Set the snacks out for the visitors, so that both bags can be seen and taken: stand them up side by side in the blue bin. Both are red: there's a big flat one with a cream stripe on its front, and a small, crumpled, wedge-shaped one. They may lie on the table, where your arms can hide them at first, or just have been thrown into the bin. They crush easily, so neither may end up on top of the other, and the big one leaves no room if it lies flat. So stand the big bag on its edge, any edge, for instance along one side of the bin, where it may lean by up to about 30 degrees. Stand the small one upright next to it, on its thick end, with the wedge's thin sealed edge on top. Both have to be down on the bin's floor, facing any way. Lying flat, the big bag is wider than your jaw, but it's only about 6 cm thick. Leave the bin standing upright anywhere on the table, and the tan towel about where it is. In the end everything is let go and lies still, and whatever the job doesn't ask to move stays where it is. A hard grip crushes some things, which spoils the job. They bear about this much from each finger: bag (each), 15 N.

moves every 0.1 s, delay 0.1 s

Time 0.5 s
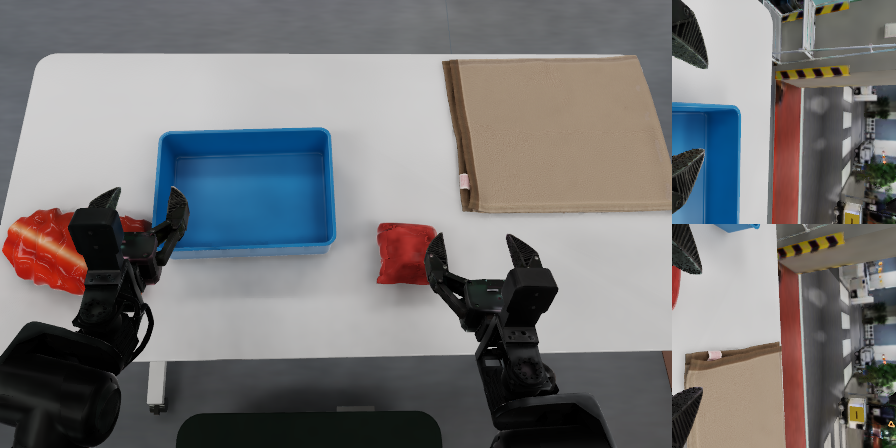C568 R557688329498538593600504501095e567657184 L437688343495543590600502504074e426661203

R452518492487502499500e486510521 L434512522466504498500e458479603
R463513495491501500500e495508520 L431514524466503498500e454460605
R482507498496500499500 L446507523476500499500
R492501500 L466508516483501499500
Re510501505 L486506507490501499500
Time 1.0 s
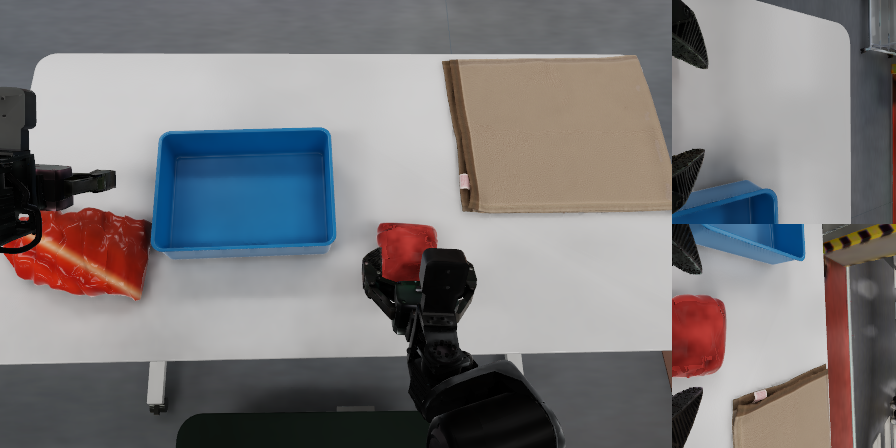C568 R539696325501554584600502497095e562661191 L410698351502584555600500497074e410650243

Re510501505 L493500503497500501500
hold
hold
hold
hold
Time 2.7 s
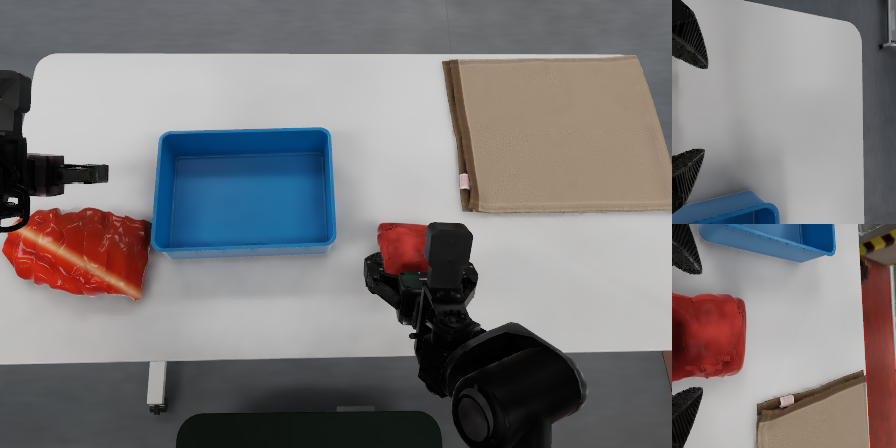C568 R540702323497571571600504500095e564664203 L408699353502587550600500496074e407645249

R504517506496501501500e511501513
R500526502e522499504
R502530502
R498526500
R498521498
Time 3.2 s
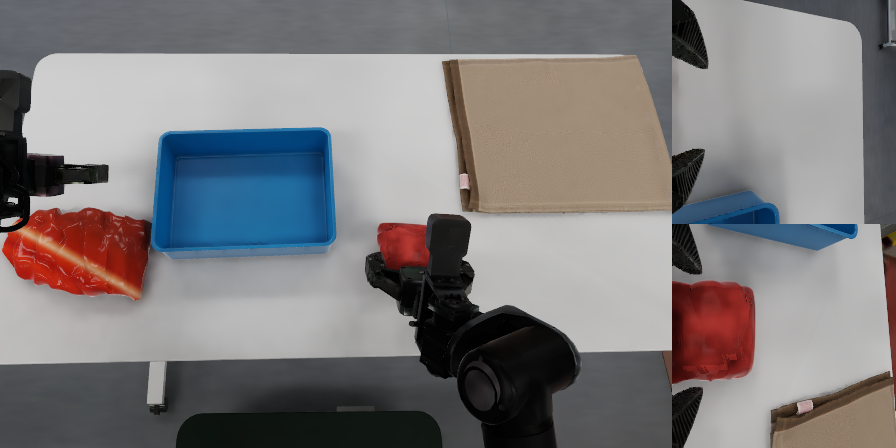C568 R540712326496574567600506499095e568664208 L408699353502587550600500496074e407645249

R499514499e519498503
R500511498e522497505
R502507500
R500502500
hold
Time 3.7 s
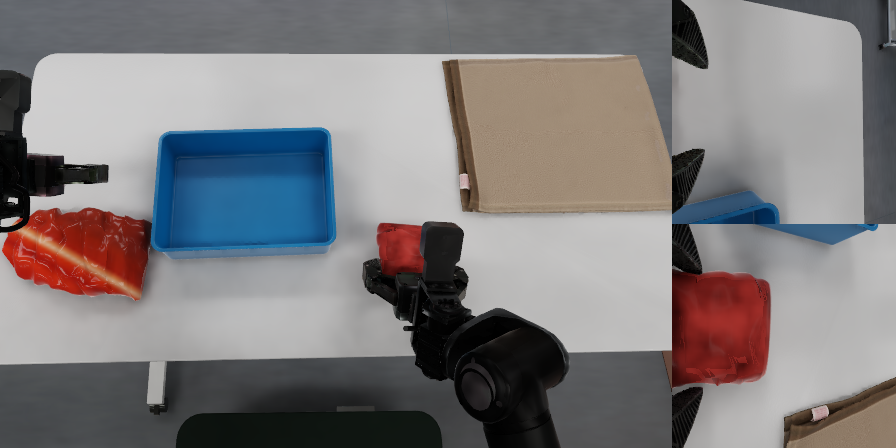C568 R540718326496575566600506499095e573664209 L408699353502587550600500496074e407645249

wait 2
R500500500500500500495
R500500500500500500495
R500500500500500500495
R500500500500500500495
R500500500500500500495
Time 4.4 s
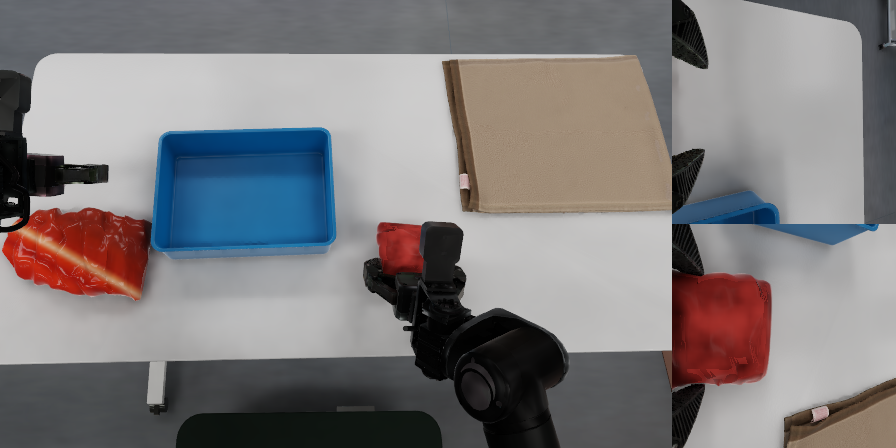C568 R540718326496575566600506499091e573664209 L408699353502587550600500496074e407645249

R500500500500500500495
R500500500500500500495
R500500500500500500495
R500500500500500500495
R500500500500500500508
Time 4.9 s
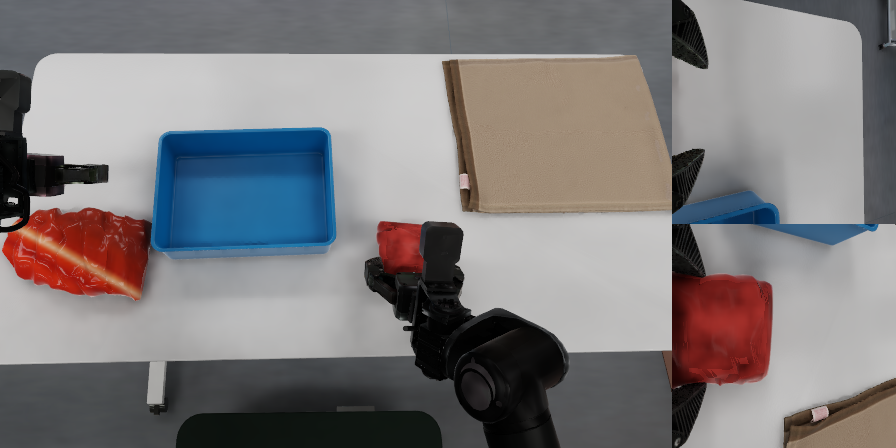C568 R540718326496575566600506499087e573664209 L408699353502587550600500496074e407645249

hold
hold
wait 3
R500498500
R500495500
R500492500
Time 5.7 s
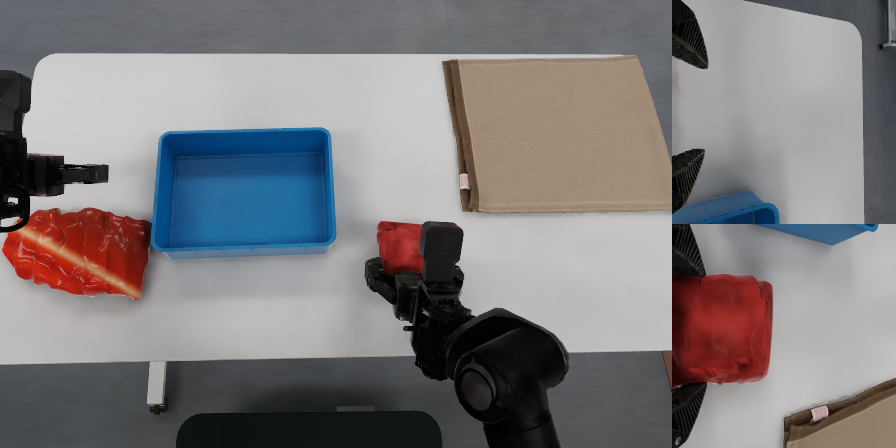C568 R540717326496575566600506499086e573664209 L408699353502587550600500496074e407645249

R499489501e512498506
R499481501e513498509
R501475502
R500477503
R500482503
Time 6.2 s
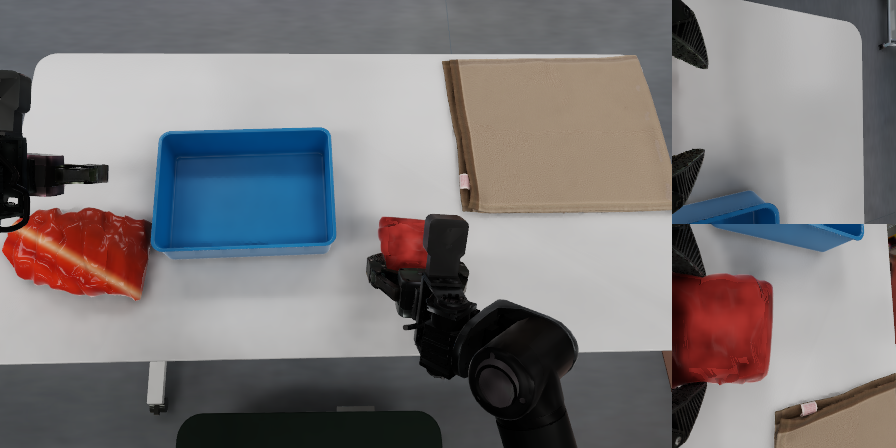C568 R540710325496575566600506499086e576663211 L408699353502587550600500496074e407645249

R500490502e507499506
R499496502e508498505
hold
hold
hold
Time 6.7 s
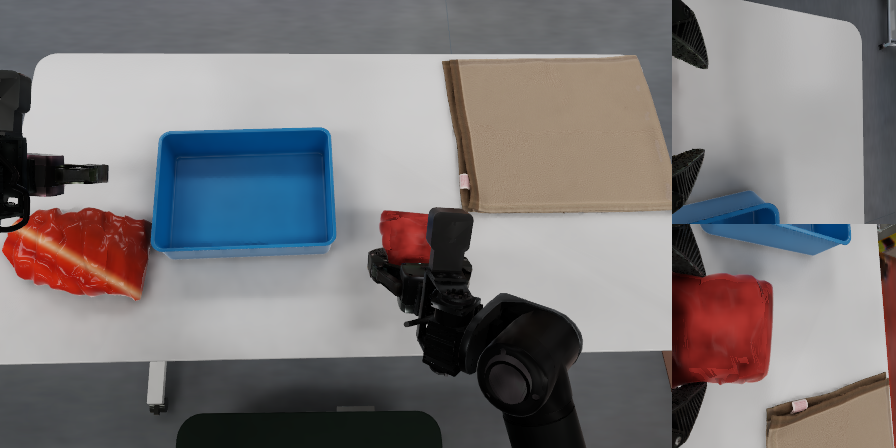C568 R540706326496575566600506499086e578663213 L408699353502587550600500496074e407645249

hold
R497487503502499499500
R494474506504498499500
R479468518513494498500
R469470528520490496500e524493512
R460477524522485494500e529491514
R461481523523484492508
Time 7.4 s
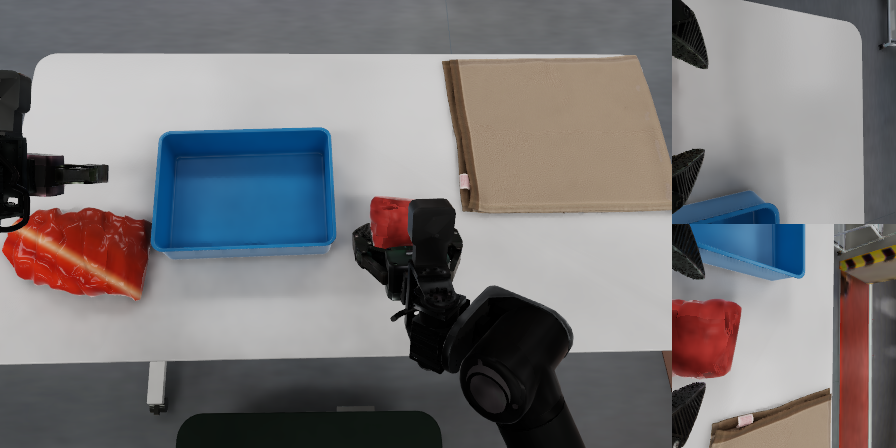C568 R532693335493559581600499509088e583661217 L408699353502587550600500496074e407645249

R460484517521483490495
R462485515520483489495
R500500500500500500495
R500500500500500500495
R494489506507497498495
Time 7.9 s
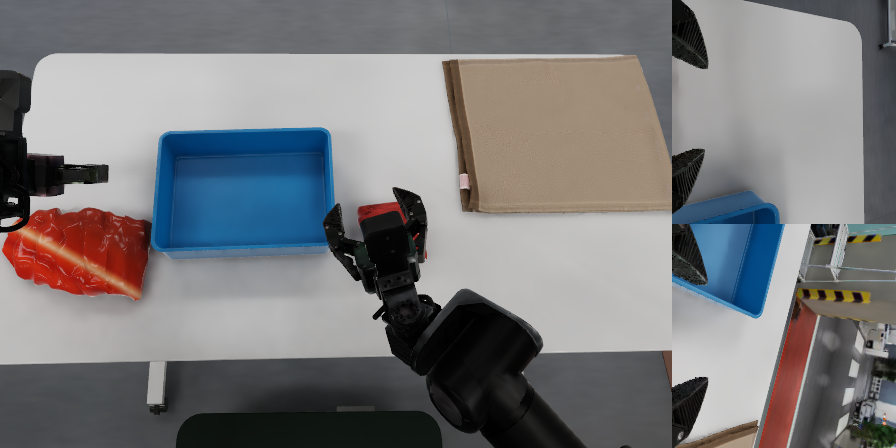C568 R521688342483540590596484525082e590658222 L408699353502587550600500496074e407645249

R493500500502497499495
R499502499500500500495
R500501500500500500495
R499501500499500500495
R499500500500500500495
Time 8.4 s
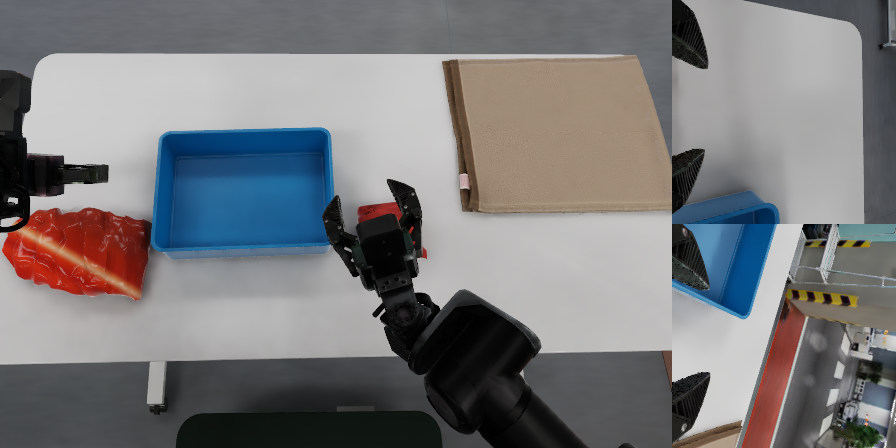C568 R519685343481535592594481527074e591658223 L408699353502587550600500496074e407645249

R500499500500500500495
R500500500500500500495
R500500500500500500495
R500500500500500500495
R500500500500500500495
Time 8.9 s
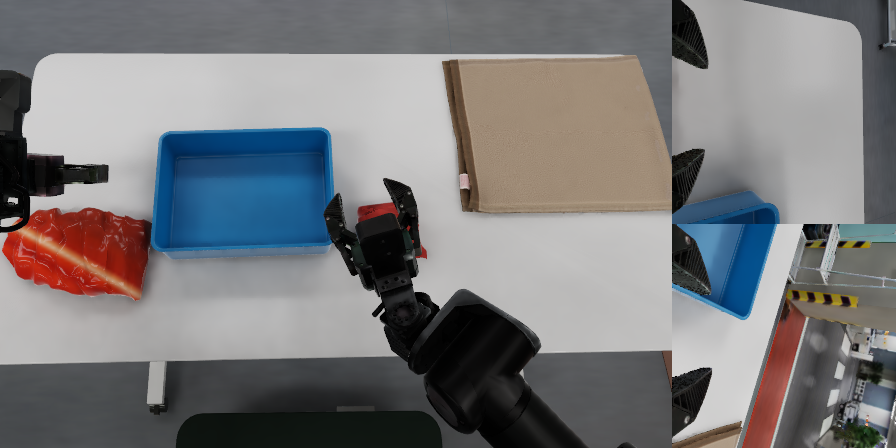C568 R519685344481535592594481527067e591658223 L408699353502587550600500496074e407645249

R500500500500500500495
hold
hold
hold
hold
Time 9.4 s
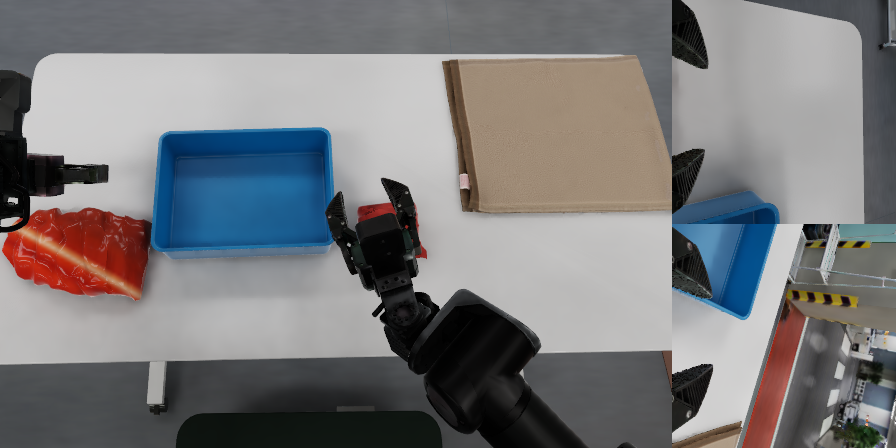C568 R519685344481535592594481527062e591658223 L408699353502587550600500496074e407645249

R508507491495502502533
R516514482490503504533
R524522473486505506526
R530528468483506507511
R530534467483506507500
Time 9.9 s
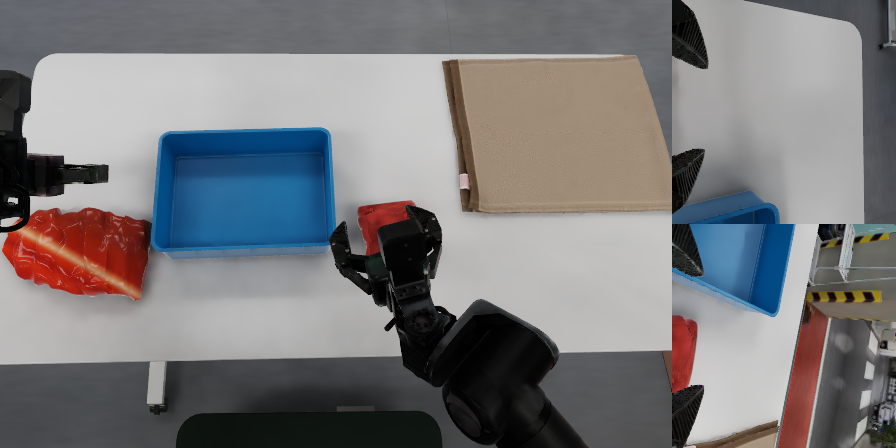C568 R524690337482545587596491525092e592658218 L408699353502587550600500496074e407645249

R531536470484506506500
R524531476487504504500
R518523483491503503500
R509513491495502502500e498500491
R505506497
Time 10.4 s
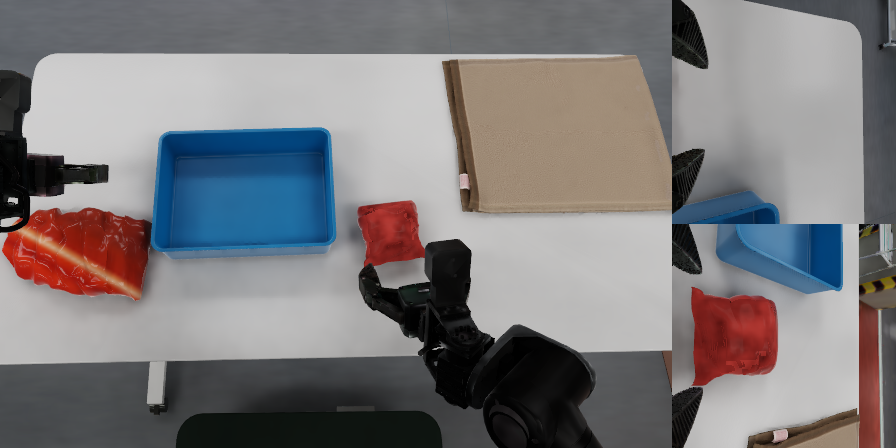C568 R535706323482564575598507517095e595656207 L408699353502587550600500496074e407645249

hold
hold
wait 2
R498503502500500497500
R497506506501501494500
R494508512501501494500
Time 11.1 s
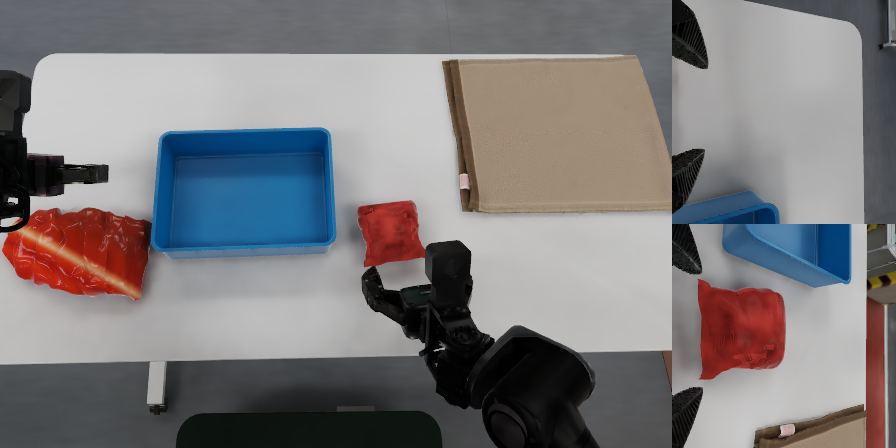C568 R537708323485565574599504516095e593656207 L408699353502587550600500496074e407645249

R493512515501500495500
R494513518
R494515518
R496513517
R497510515
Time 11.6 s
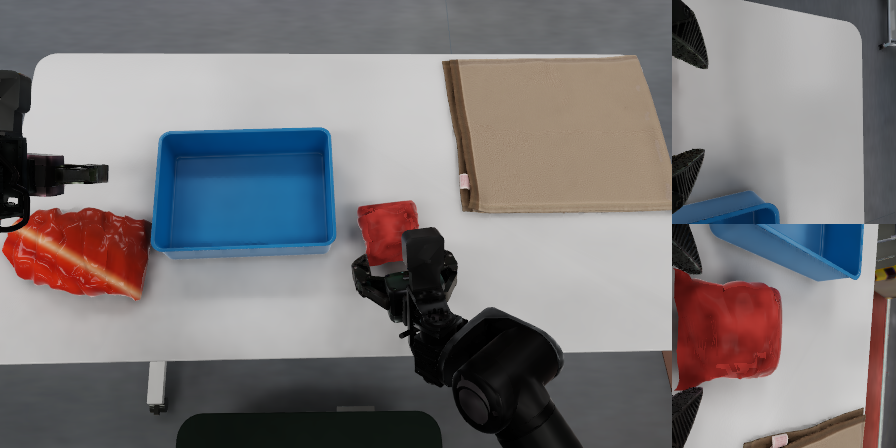C568 R534715331489565575599499515095e588659214 L408699353502587550600500496074e407645249

R497509513
R497509513
R497508511
R498505508
R499502504
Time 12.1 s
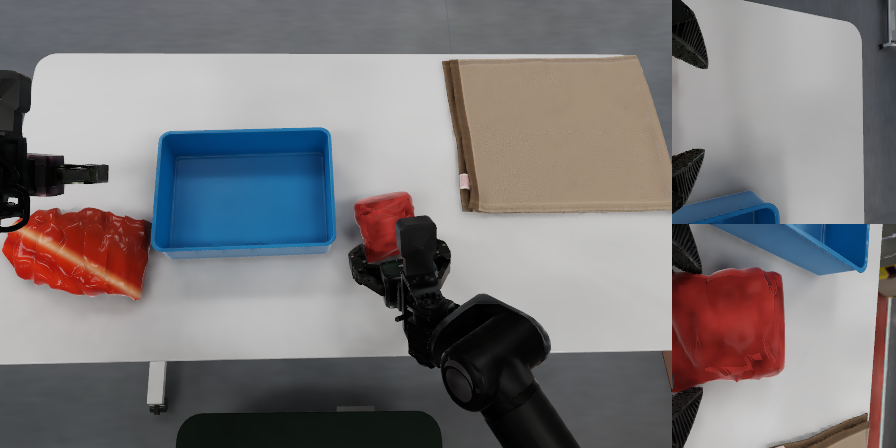C568 R534720336490565575599499515095e586660219 L408699353502587550600500496074e407645249

R499501502
hold
hold
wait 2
R499500500500500500495
R499500500500500500495
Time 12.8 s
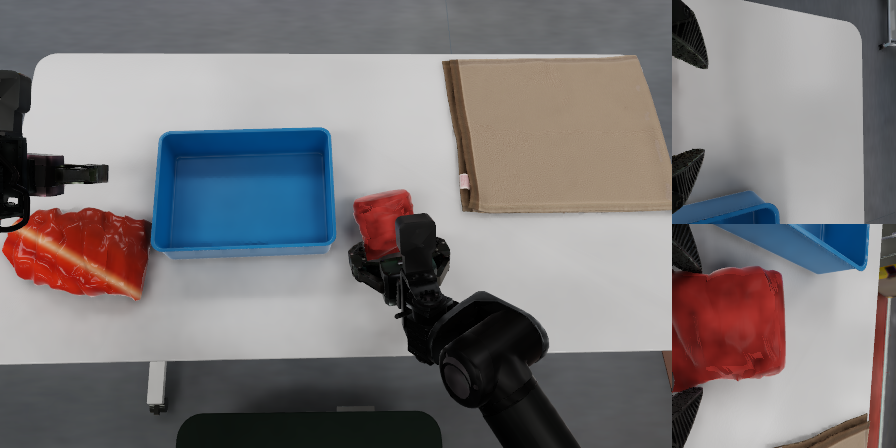C568 R534720337490565575599498515095e585661220 L408699353502587550600500496074e407645249

R499500500500500500495
R500500499500500500506
hold
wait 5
R500501500500500500514
hold
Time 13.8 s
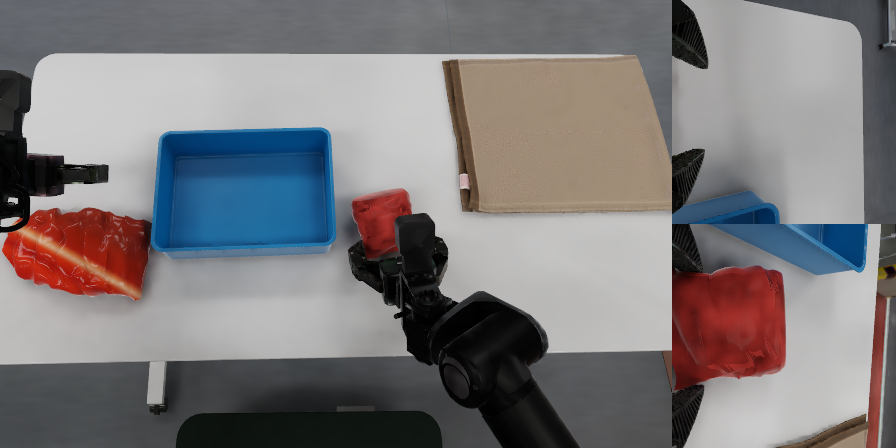C568 R533720337489565575599499515092e585661220 L408699353502587550600500496074e407645249

hold
hold
hold
hold
R501496499
R501494497
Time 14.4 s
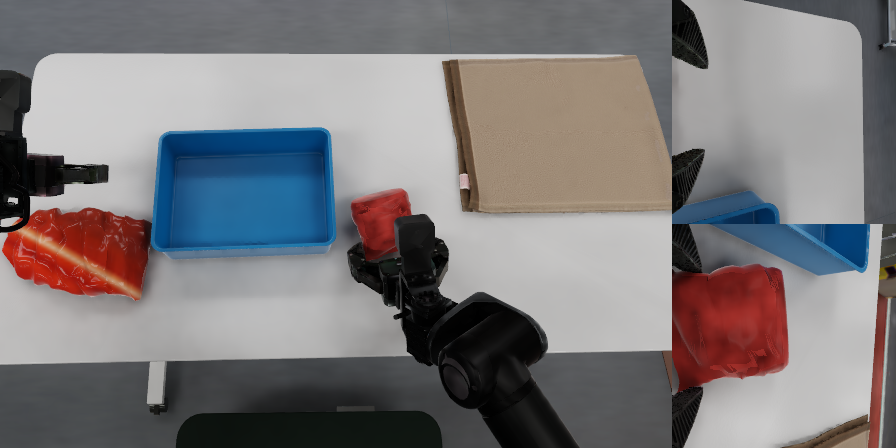C568 R533720337489565575599499515095e585661219 L408699353502587550600500496074e407645249

R502491494
R503489492
R502488493499499500500
R502488495498498500500
R501486502497495500500
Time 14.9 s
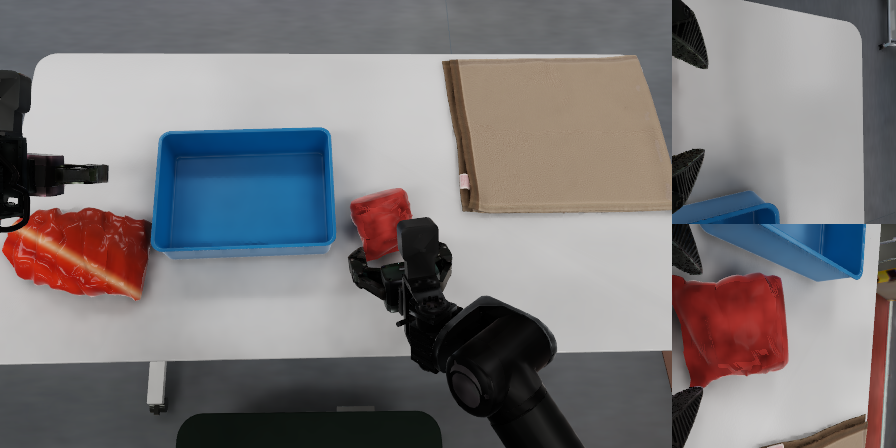C568 R533716333488566574599499517095e587660219 L408699353502587550600500496074e407645249

R500486506495492499500
R501483511495491499500
R500482511495491500500
R502485510497493500500
R502489509498495499500
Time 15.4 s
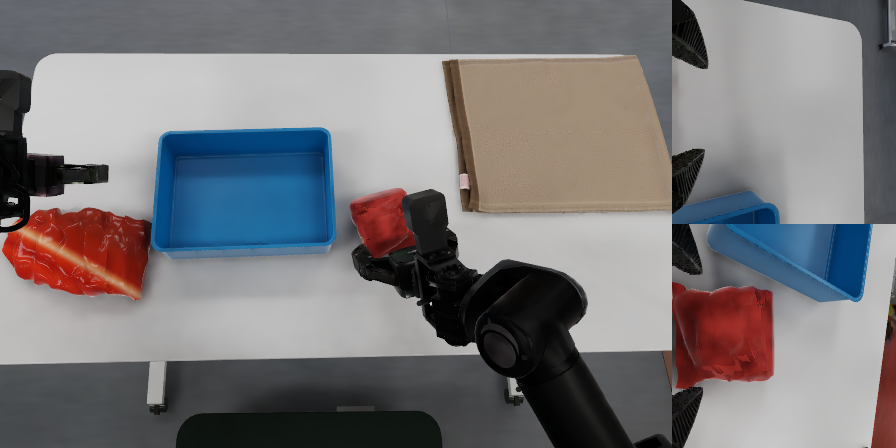C568 R532711334478574564595502530095e591657227 L408699353502587550600500496074e407645249

R502495505
R501495504
R501499501
hold
hold
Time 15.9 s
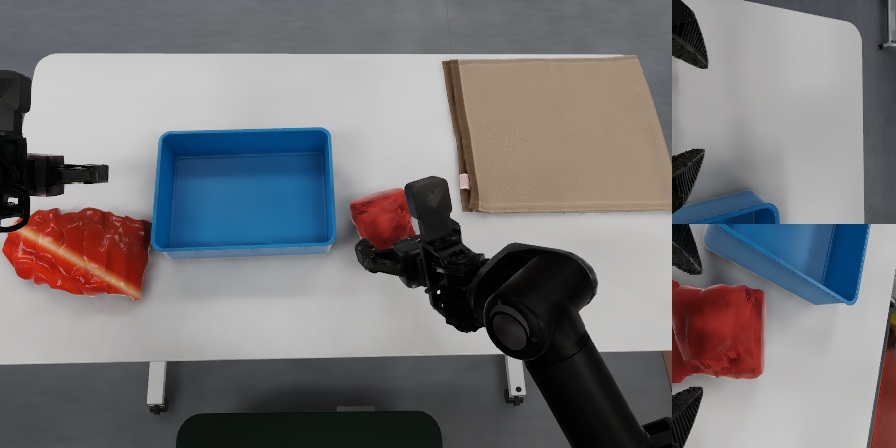C568 R532709336476575562594502534095e593656230 L408699353502587550600500496074e407645249

R501499501
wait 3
R500500501503500500500
R500502501506501501500
R497507496507500501500
R497508497509500501500
R497508497510499501500
R498509495510499501500
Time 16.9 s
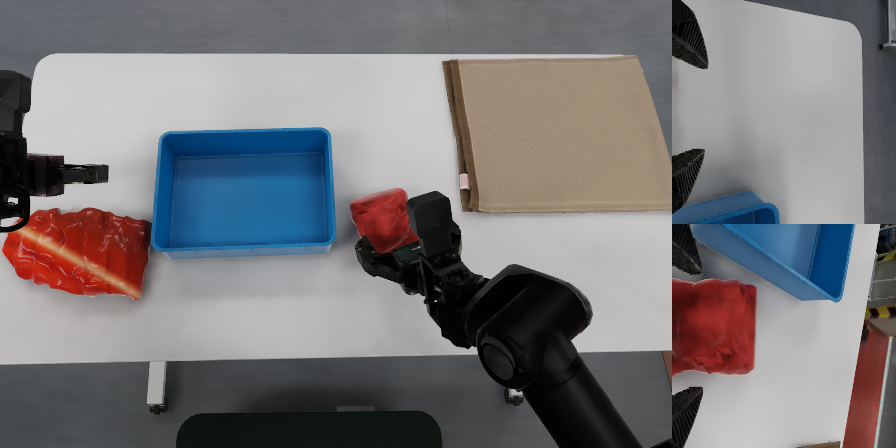C568 R533709338476565572594498533095e595656225 L408699353502587550600500496074e407645249

R498511497506500500500
R497512498503500500500
R496508504
R496510504
R496508506
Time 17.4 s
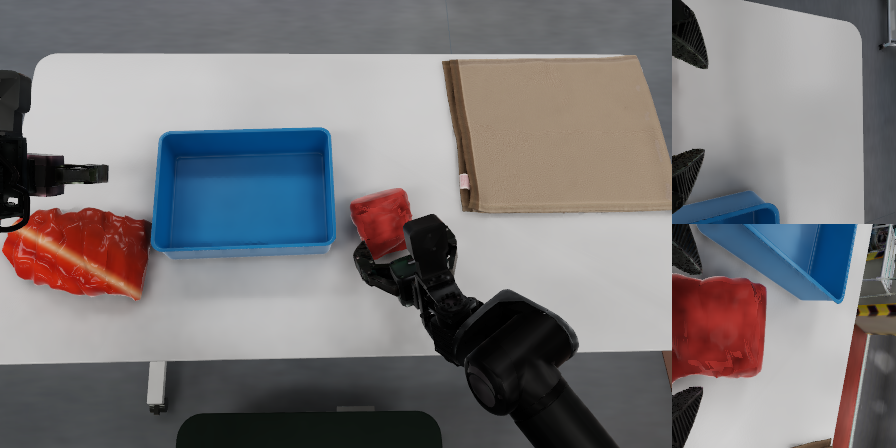C568 R532714338476559577594495533095e595656221 L408699353502587550600500496074e407645249

R496507507
R495507507
R495508507
R496507507
R496507506
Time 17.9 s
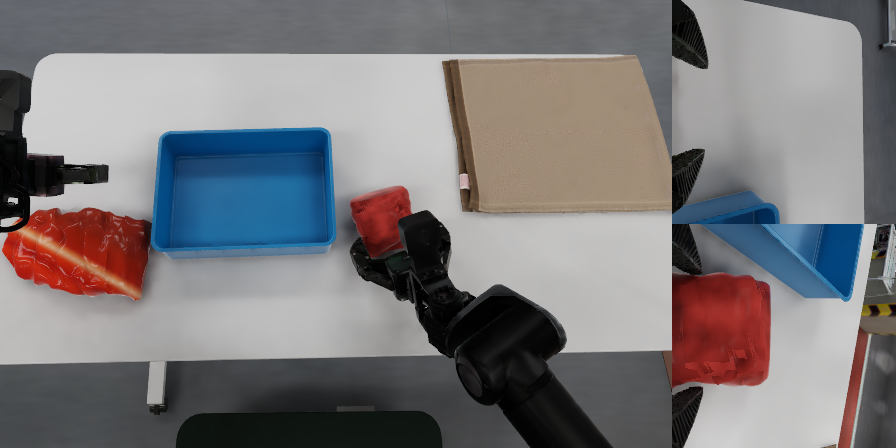C568 R531718341476559577594495533095e593657223 L408699353502587550600500496074e407645249

R496505505
R496504504
R497501503
R497500501
R497499500
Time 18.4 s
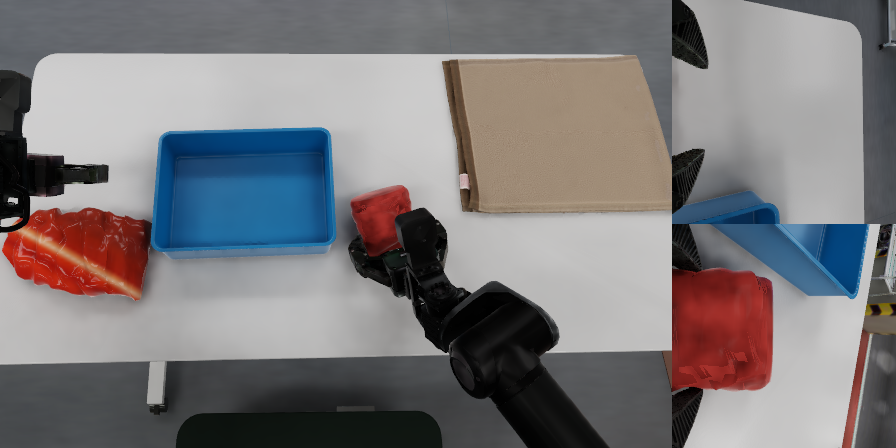C568 R531721343476559577594495533095e591658225 L408699353502587550600500496074e407645249

R497499500
R498499500
R498499500
hold
hold
hold
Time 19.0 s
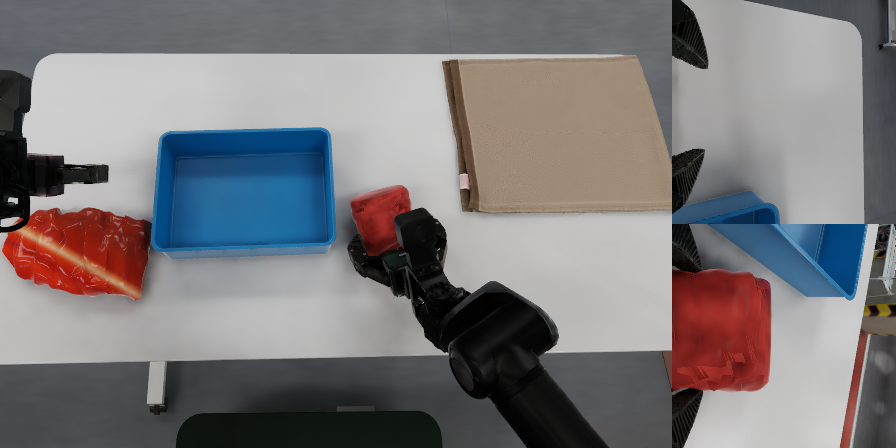C568 R531721344476559577594495533095e591658225 L408699353502587550600500496074e407645249

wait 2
R500500500500500500495
R500500500500500500495
R500500500500500500495
R500500500500500500492
R500500500500500500492
R500500500500500500492
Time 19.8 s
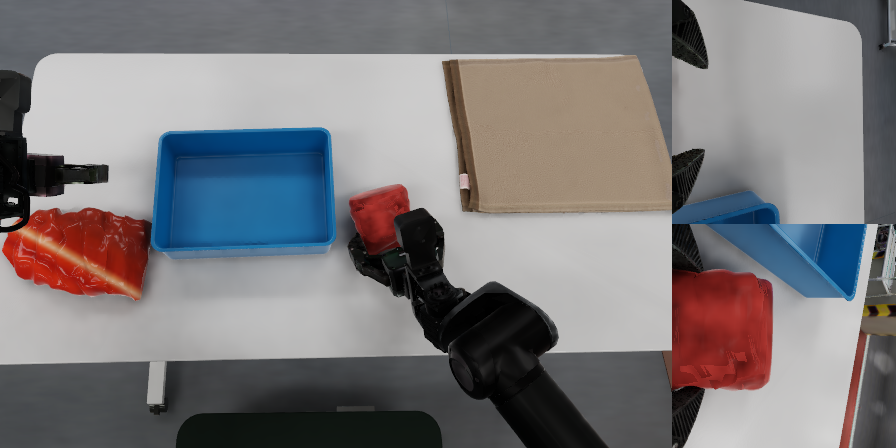C568 R530720344476558578594495533090e591658225 L408699353502587550600500496074e407645249

R500500499500500500492
R500501499500500500492
R500501500500500500492
R500501500500500500495
R501501500500500500506
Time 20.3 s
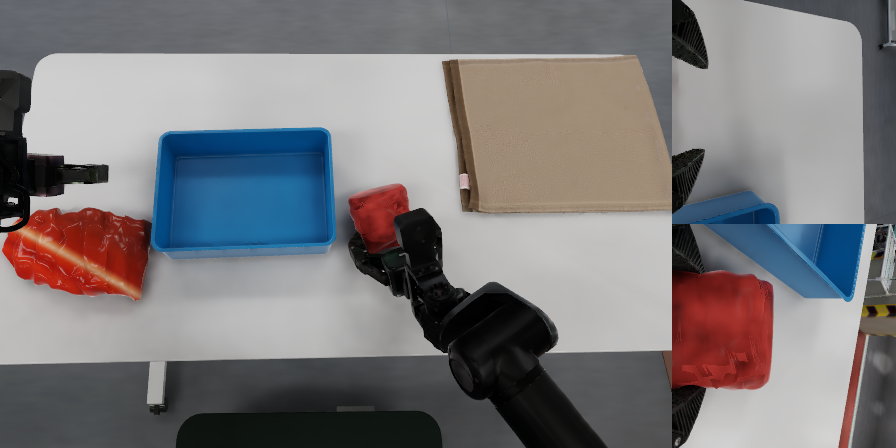C568 R530720344476558578594495533087e591658225 L408699353502587550600500496074e407645249

hold
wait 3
R500497499
R500494499
R501483500
R502472502
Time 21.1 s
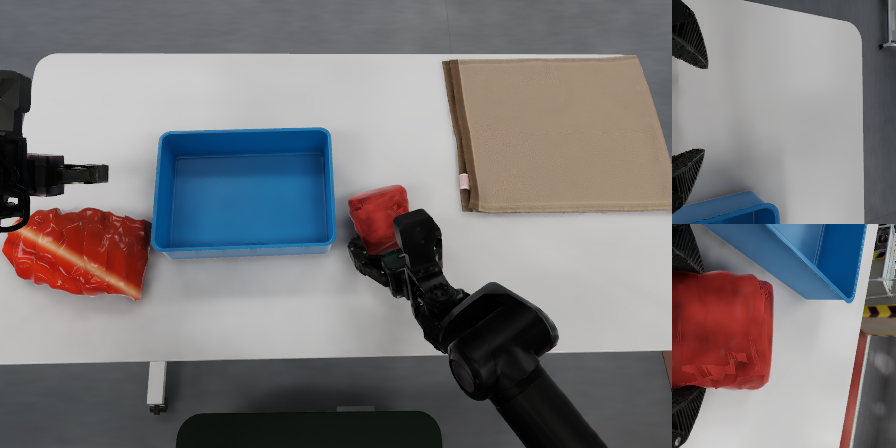C568 R530720343476559577594495533086e591658225 L408699353502587550600500496074e407645249

R502459505
R502453505
R494453511506497499500
R487455516510494497500
R474464519514489495500
